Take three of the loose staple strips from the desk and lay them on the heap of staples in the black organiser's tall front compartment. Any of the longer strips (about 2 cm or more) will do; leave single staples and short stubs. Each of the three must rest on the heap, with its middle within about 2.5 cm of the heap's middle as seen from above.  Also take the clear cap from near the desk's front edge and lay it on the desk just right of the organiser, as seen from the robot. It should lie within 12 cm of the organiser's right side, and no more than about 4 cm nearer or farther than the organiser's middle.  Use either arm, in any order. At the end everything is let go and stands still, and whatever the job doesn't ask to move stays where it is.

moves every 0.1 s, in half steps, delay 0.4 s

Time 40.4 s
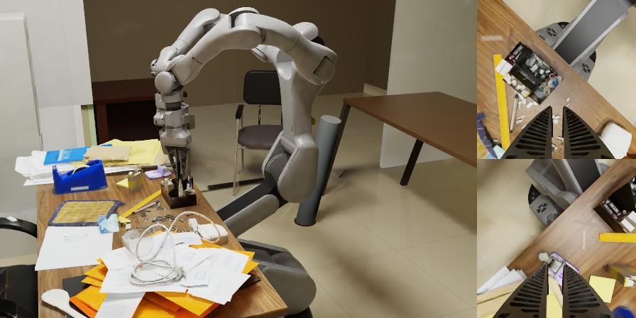C521 R426684755500600501460501408027e470570821 L448679672507600498593493465019e505540649 E500527

L507512458499426502500
L507520460497426501500
L502524461495428503500
L504538461496428501500
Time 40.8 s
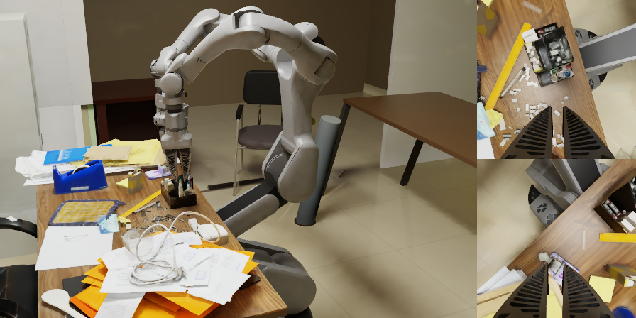C521 R426684755500600501460501408027e470570821 L448679665503600501599496515019e507540644 E500527

L508548463496428501500e488556460
L510570463498454499500e485560468
L512588464499482497500
L508580477
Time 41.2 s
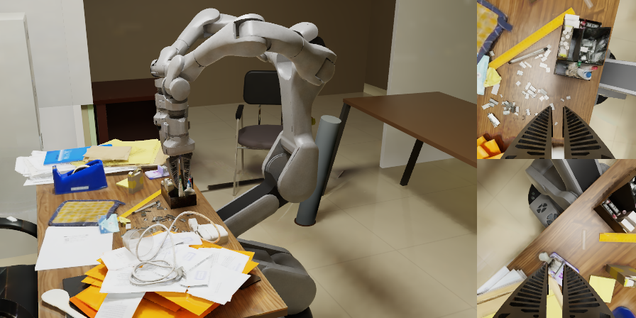C521 R426684755500600501460501408027e470570821 L448683659500600501578499562019e506546638 E500527

L501566484
L500544487
L501530492
L500516494
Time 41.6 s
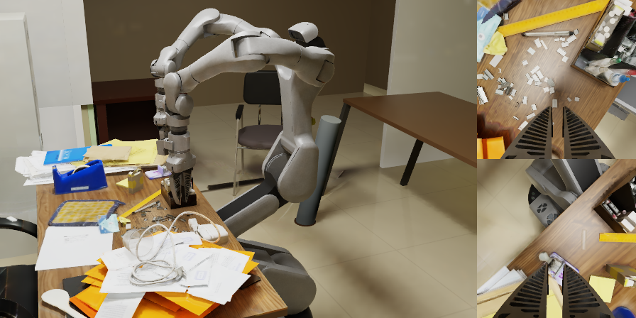C521 R426684755500600501460501408027e470570821 L449697653500600500564500577019e504555633 E500527

L499508496
L497502497
hold
hold
